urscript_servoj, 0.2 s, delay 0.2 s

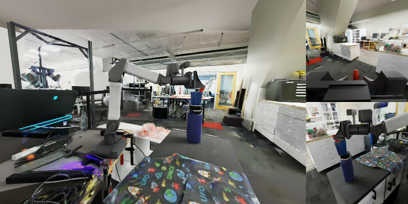R joints 14 94 77 20 0 0, 522 131 345, 97 24 4, 24 -97 0, 49. Camera 271 -539 319, -6 99 -11, 100 7 1
servoj([0.2442, 1.6460, 1.3366, 0.3550, -0.0014, 0.0043])
rq_move(86)

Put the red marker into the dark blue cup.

servoj([0.2451, 1.5727, 1.2900, 0.3355, -0.0006, 0.0027])
rq_move(0)
